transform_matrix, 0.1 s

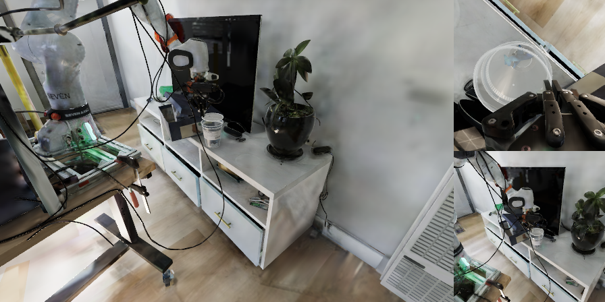R 477 -237 378, 0 -1 -100, -35 94 -1, 7. Camera -329 -909 772, 72 47 -51, 54 -84 0
matrix: -0.937 -0.349 0.000 0.477 -0.349 0.937 -0.007 -0.237 0.002 -0.007 -1.000 0.378; gripper: 0.007

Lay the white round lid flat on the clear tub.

matrix: -0.937 -0.349 0.016 0.472 -0.349 0.937 -0.029 -0.235 -0.004 -0.033 -0.999 0.366; gripper: 0.000
